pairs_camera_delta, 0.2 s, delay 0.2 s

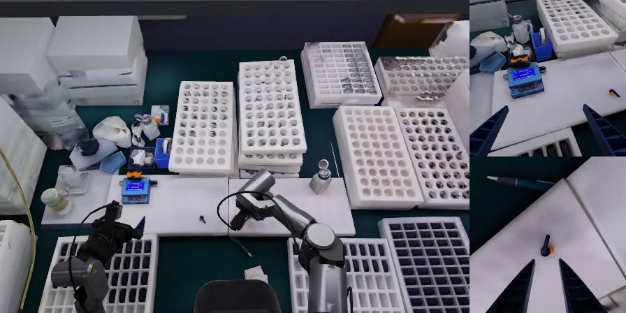R 60 218 1281, -1 44 90, -82 -52 24, 33. L -362 204 1125, 18 -41 89, 97 21 -10, 101. Camera 1302, 2 -50 -87

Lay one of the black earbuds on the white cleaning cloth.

R: position x=-3 y=+5 z=+9 rotation rx=+1.8 ry=+1.2 rz=-0.4 grip=-1
